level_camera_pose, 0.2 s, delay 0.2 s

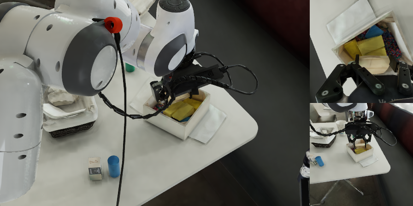R 65 1104 902, 6 100 3, -91 6 -42, 67. Camera 1163, 0 78 63, 100 0 0
R516776476506600503409506458067

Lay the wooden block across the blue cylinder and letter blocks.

R510758465500600505418503443027
